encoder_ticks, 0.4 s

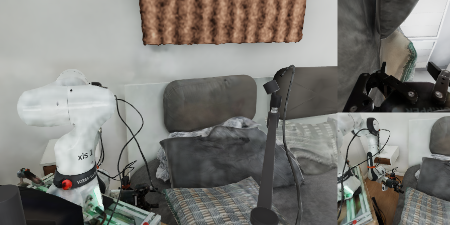R joints 45 85 -8 -112 -77 100 -72, 346 -89 93, 49 -87 0, -3 -1 100, 88. Camera -457 -546 830, 84 43 -33, 45 -89 0
2561,3021,1957,776,1175,3188,1233,88

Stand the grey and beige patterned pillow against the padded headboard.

2616,3086,1894,719,1021,3216,1375,88
